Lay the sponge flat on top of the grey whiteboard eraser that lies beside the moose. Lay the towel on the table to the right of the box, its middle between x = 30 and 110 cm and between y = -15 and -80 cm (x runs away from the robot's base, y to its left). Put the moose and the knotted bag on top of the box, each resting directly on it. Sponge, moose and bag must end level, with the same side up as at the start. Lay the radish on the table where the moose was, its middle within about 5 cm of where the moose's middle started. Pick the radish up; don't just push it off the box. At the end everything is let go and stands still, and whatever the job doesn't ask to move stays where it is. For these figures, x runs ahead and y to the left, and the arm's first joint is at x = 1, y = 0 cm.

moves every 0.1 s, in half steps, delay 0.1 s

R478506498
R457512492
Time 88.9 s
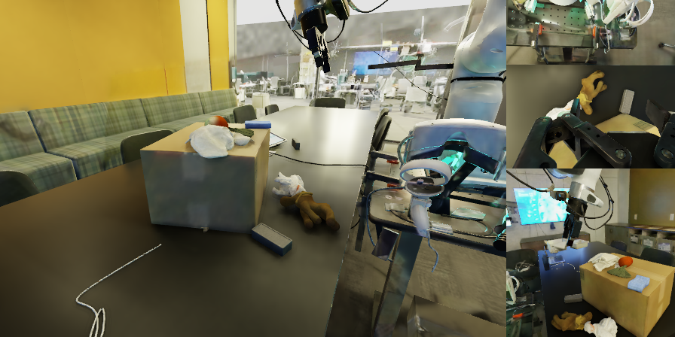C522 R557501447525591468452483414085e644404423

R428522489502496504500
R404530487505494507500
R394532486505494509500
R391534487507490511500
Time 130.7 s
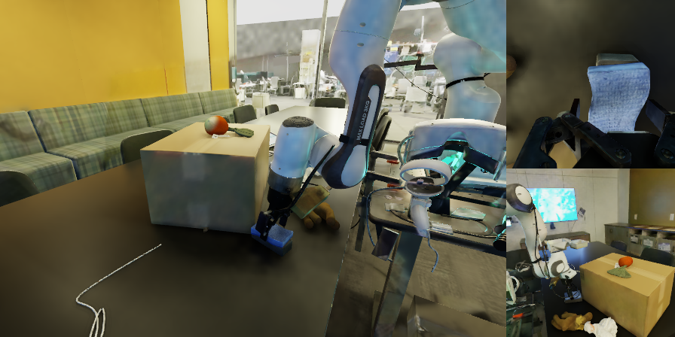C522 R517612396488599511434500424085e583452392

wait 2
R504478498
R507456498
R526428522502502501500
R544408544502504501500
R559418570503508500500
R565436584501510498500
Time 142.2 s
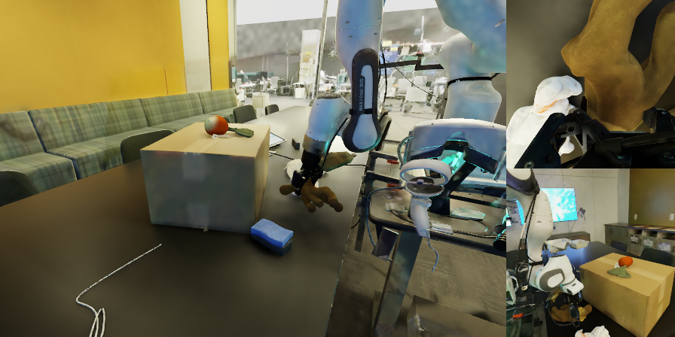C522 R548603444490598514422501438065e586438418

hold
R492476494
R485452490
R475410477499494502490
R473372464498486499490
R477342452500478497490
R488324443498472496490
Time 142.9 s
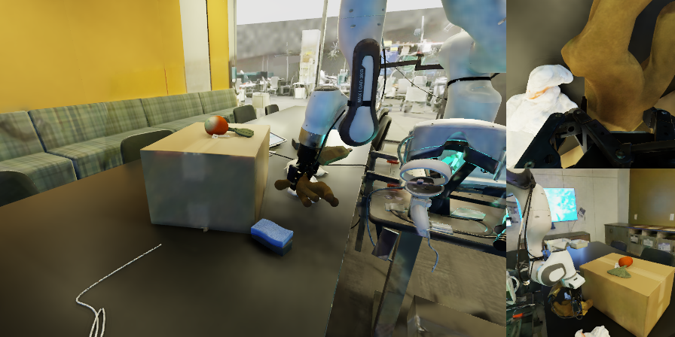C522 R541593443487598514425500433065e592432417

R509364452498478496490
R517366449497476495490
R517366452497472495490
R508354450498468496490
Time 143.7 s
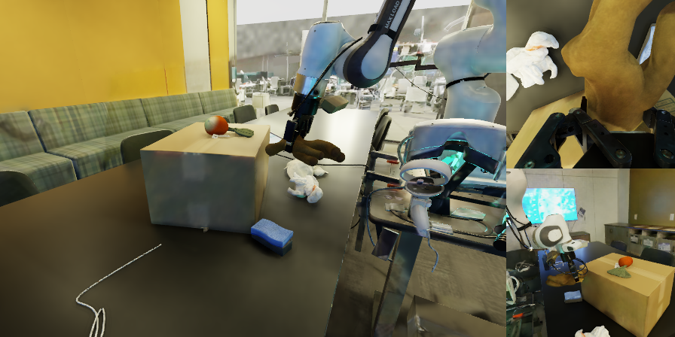C522 R531550429484598509450499414065e623410418

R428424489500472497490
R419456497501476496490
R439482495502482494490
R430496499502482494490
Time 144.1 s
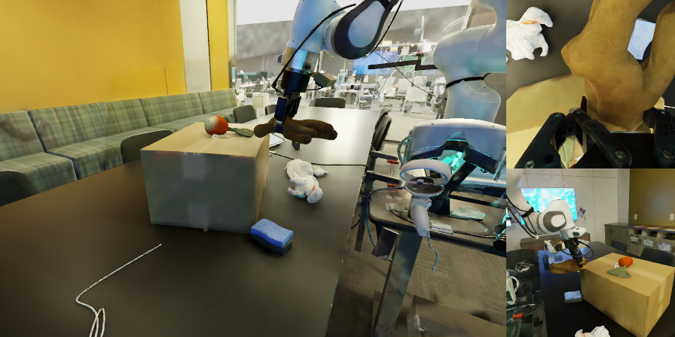C522 R520541429482598506460498408065e625409419

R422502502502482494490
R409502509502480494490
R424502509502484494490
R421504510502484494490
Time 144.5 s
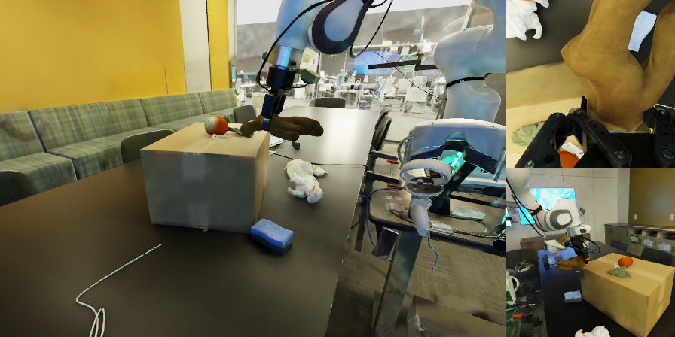C522 R511541430481598505468499405065e619411417

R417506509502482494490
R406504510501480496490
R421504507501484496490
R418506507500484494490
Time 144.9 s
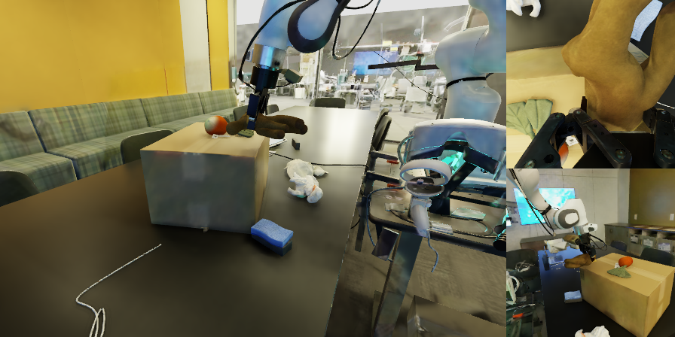C522 R498541432481598504477499403065e610416415

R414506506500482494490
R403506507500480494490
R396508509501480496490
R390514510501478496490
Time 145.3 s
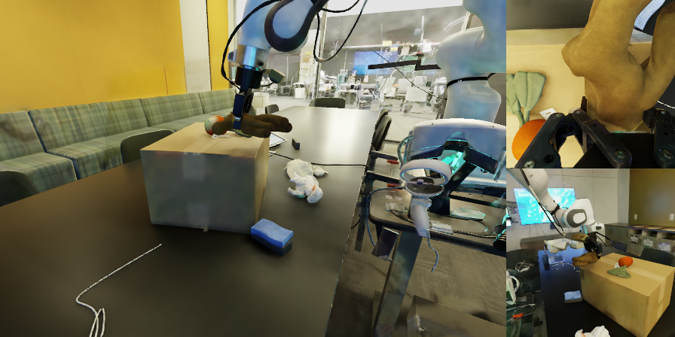C522 R486541434481598502486500401065e602422415

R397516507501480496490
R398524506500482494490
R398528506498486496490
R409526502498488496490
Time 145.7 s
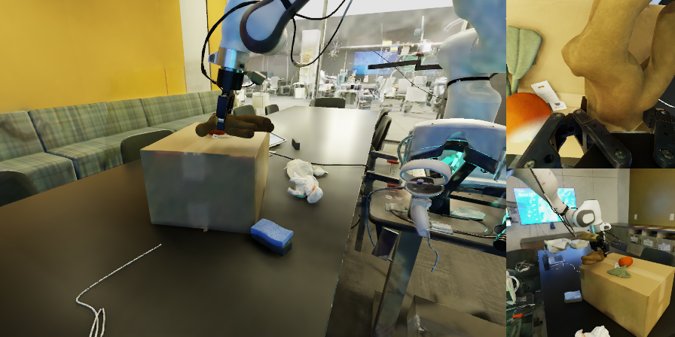C522 R473543436482598501495500400065e593430417

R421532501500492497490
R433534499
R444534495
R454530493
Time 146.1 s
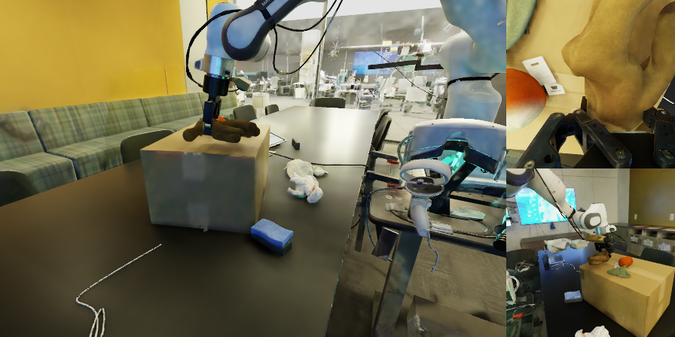C522 R465548438482598501497500400065e586438418

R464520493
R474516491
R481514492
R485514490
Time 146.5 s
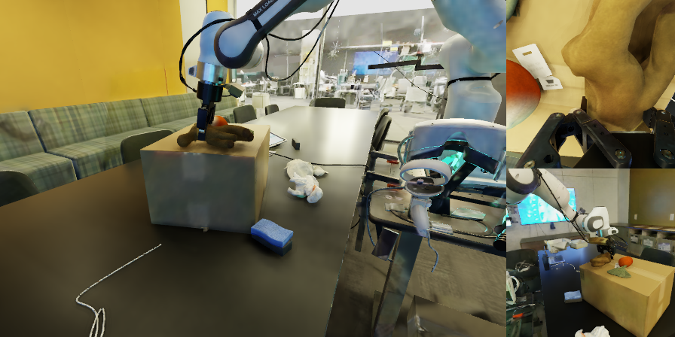C522 R461551438482598501497501400065e583443418

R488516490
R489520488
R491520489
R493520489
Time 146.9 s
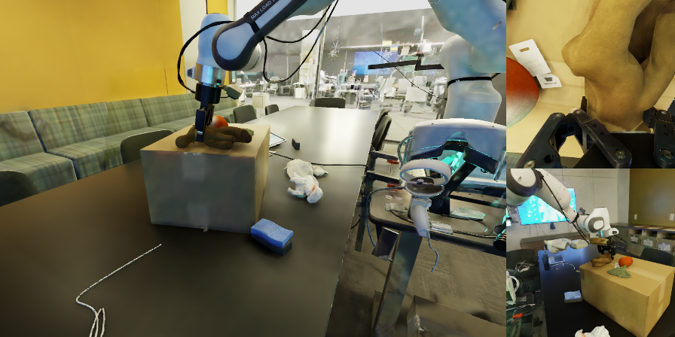C522 R460552438482598501497500400065e582444419

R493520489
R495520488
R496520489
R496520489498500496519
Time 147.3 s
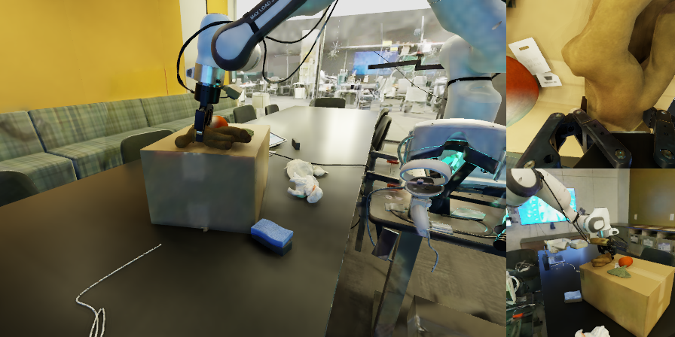C522 R460552438481598501497500400065e582445419

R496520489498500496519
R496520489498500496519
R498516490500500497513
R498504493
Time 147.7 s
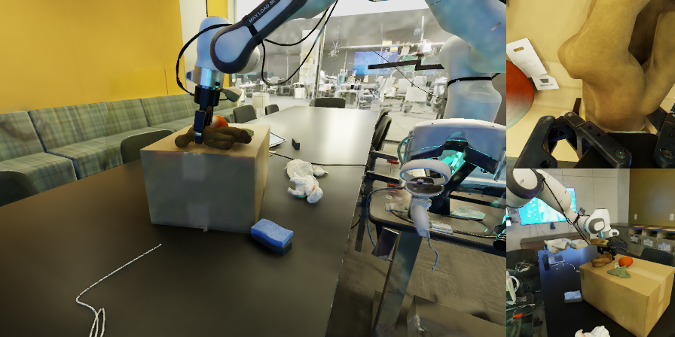C522 R460556437483599500498500400085e581446419

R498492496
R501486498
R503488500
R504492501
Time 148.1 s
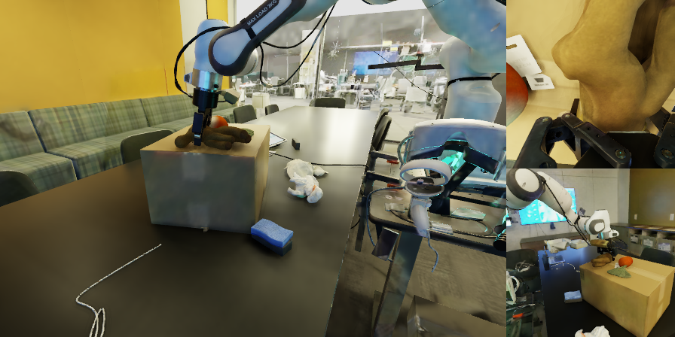C522 R459555437483599500498500400085e580447419

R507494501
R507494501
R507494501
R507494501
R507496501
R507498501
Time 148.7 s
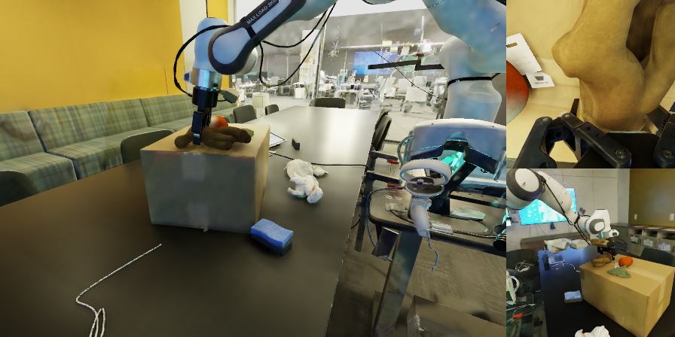C522 R459554437483598500497500400085e580447419

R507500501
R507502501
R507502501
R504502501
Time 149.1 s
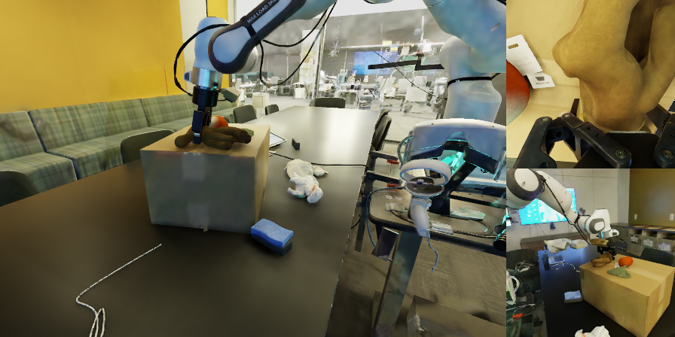C522 R459554437483599500497499400085e580447419

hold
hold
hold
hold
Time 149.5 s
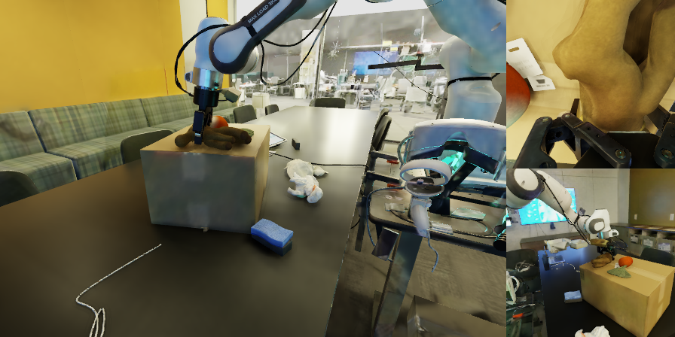C522 R460555437483599500497500400085e581446418

hold
R503474503
R507448501
R515410510
R526380516
R531384529500514497500
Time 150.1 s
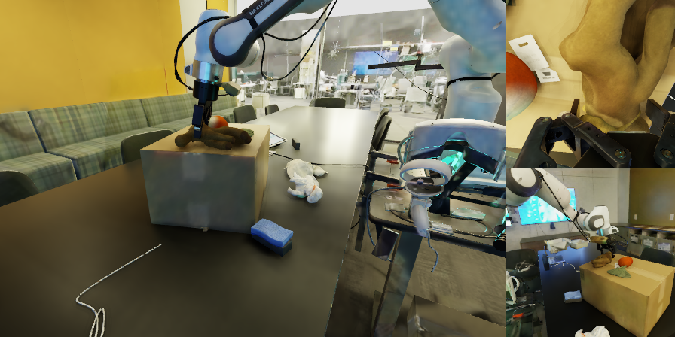C522 R460543438482598501497500400085e584441419

R533398541498526496500
R530436557498540496500
R524466567498548496500
R517492577500552494500
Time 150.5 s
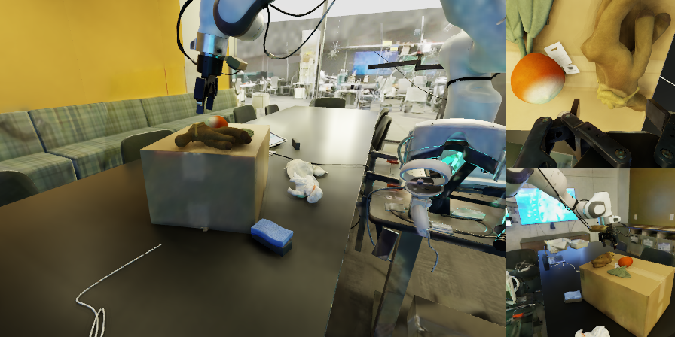C522 R464531446483598503480499402085e588435420

R511506580500554494500
R507508579500554494500
R498508580498554496500
R492510577498550496500
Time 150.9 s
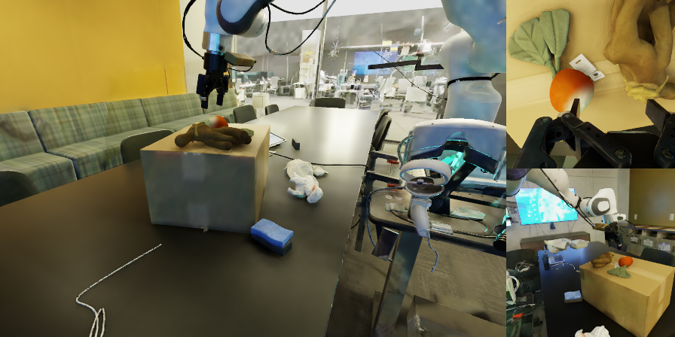C522 R468530460487599507451500413085e588435422

R486510569500544497500
R480512559498538499500
R475514536498526499500
R472522524498516499500
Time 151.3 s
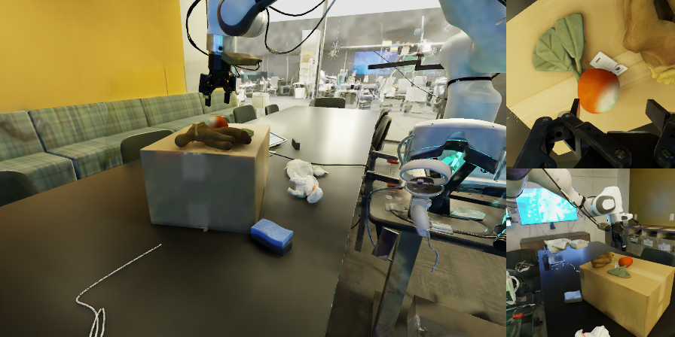C522 R470530468489599510436501423085e588436423

R470528514497508500500
R470532514
R470532514497504500500
R470530514
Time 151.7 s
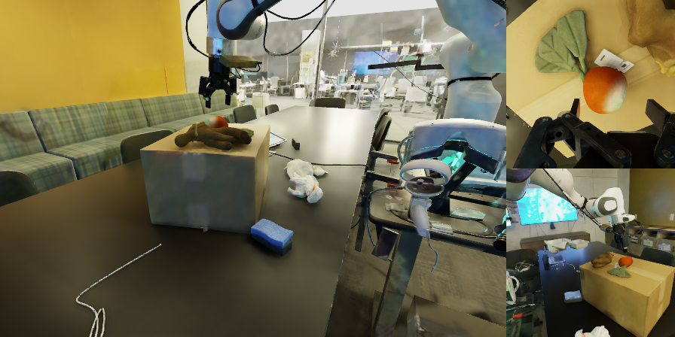C522 R470533470491599510433501425085e586438424

R468528513499504502500
R470528511
R468526510
R469520508
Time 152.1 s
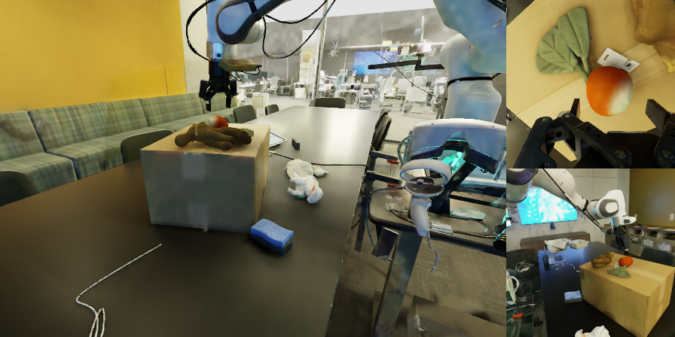C522 R470535471492599511432502426085e585439424

R468516507
R468512504
R469512503
R469512503
R469512503
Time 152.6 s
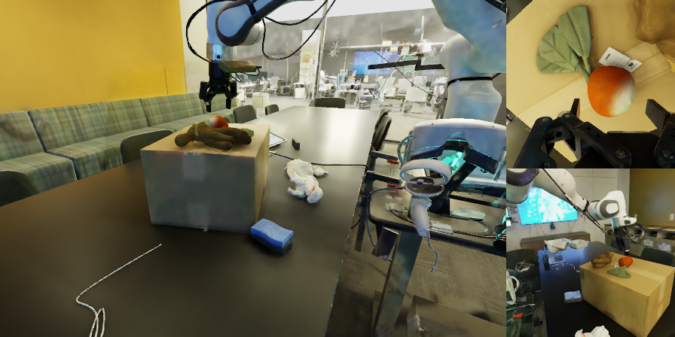C522 R470536472492599510432502427085e584441425

R471510504
R475504502
R480494499
R485488496
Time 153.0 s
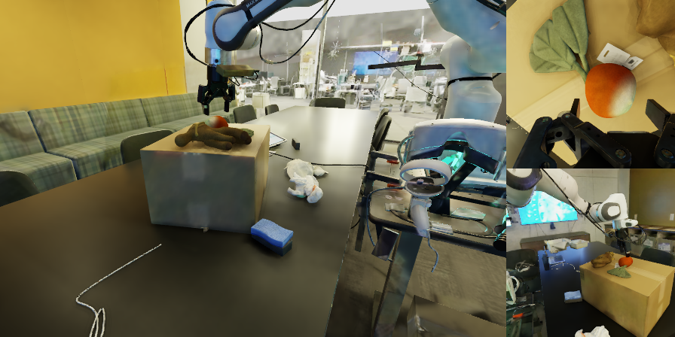C522 R466538473491599510431501427085e583443425

R494486495
R501490496
R505496497
R510500498
